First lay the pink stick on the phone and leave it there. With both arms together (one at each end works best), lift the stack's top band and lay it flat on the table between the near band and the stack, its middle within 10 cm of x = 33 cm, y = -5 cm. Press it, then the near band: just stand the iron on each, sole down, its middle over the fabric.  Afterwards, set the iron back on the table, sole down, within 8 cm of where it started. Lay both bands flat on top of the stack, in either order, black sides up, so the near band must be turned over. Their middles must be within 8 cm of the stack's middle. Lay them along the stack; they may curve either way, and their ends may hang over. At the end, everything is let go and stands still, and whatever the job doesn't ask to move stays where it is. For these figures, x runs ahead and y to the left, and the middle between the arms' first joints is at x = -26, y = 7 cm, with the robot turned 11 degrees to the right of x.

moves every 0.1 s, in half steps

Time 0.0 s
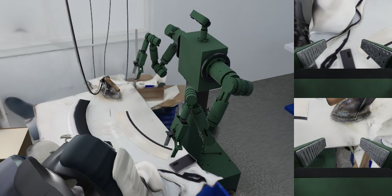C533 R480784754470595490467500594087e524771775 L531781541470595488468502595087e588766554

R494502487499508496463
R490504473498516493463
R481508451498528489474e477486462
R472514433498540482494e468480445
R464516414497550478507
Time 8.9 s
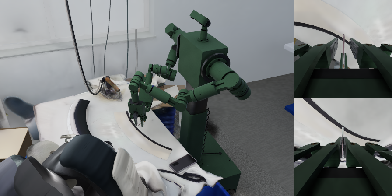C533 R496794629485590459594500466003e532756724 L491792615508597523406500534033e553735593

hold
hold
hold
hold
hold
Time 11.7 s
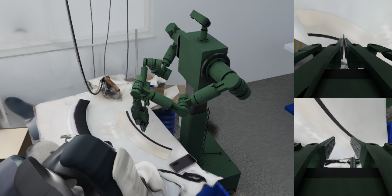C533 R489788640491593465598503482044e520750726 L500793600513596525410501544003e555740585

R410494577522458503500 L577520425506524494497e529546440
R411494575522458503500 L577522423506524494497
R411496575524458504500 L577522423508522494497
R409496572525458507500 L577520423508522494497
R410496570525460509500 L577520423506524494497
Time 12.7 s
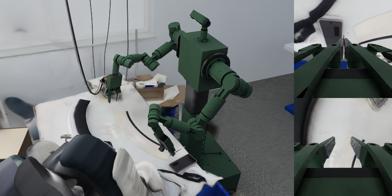C533 R439788678483598506578510561044e500728726 L543804558536589526440501580003e575757555

R413508548523466519500 L557532446506516496497
R411508550524466523500 L535534468503508497497
R409508549522468527500 L513536488501504498497
R410512547522468527500 L506536496e518506485
R412514548522470529500 L503534499e517506487
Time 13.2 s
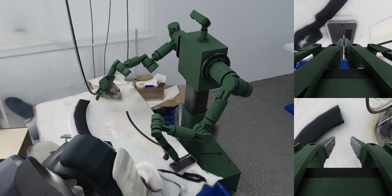C533 R413790691455587517551510585044e499733732 L549813552539588526446500584003e582759549

R412512548520470528500 L503518499
R412514546520468528500
R412512546522468529500
R416514547520470528500e508548558
R437510535514478520500e508538543
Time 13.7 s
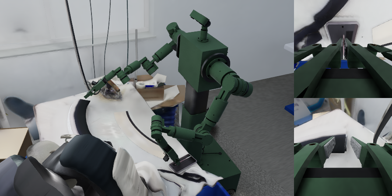C533 R389792702428568513521503598044e500745746 L549815552540588526446500584003e582760548

R459512526511486512500
R478504514506492508500
R496502505
hold
hold
hold
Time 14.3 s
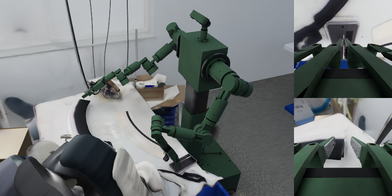C533 R385793705424564512516500599044e500748750 L549815552540588526446500584003e582760548

L500500500500500500540
L500500500500500500540
L500500500500500500534
L500500500500500500514
hold
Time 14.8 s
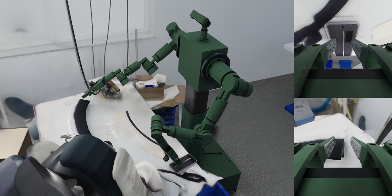C533 R385793705424564512516500599044e500748750 L549815552540588526446500584043e582759548

hold
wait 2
L496480501
L490460503
L480448504499498504500
L475442506498500506500
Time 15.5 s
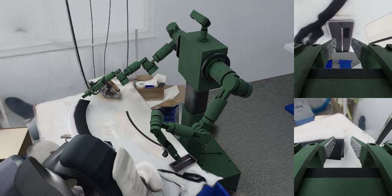C533 R385793705424564512516500599044e500748750 L546806553539589525446500584043e578757549

L447448513490502516500
L420456517484502526500
L403468523481504536500e478488507
L389476527477504541500e486494510
L390480525477504541500
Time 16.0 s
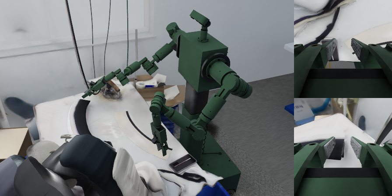C533 R385793705424564512516500599044e500748750 L521796558510599508448498586043e572754553

L387480526477504543500
L390480525477504541500
L393482527478506539500
L396486525479504537500
L396488525481504536500
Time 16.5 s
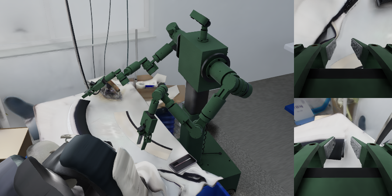C533 R385793705424564512516500599044e500748750 L490791565470594487453497588043e570755557

L399490524483504532500
L402492521483502530500
L402494519484502526500
L405498518485504524500
L406500516486502523500
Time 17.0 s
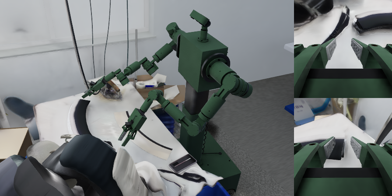C533 R385793705424564512516500599044e500748750 L461789571445579474456499590043e567754561

L408506515490500518500
L411506513493502514500
L414508510491502514500
L411508512491500514500e473478541
L411508512494500513500e469472546
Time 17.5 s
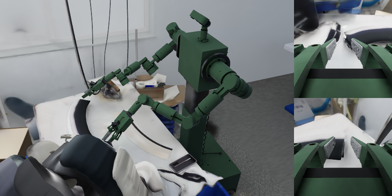C533 R385793705424564512516500599044e500748750 L436792574434568469457500590043e561749569

L428506511494502511500
L447504507495502507500
L473502503
L494498500
hold
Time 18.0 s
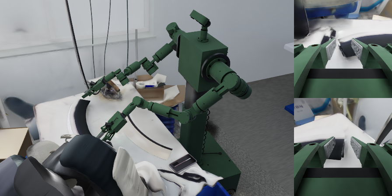C533 R385793705424564512516500599044e500748750 L427793575431565468458500591043e556744574

hold
hold
R491516501 L491512495
R480530502 L483528488
R483532500 L485532488
R487532500 L487532489
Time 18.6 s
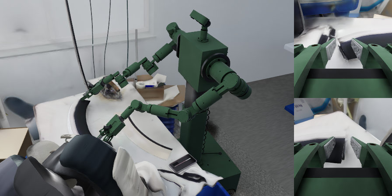C533 R381799704424564512516500599044e500747748 L423799573431565468458500591043e555742575

R493526502 L494524494
R499520502 L498518499
R500510500 L500512500
R502504501
hold
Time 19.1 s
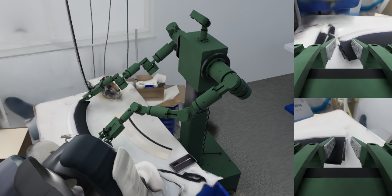C533 R381802704424564512516501599044e500747747 L423802573431564468458500591043e555742576

hold
hold
R500502500500500500460 L500500500500500500460
R500502500500500500460 L500500500500500500460
R501502503501500498468 L500500500500500500469
R502502501501500498488 L500500500500500500489
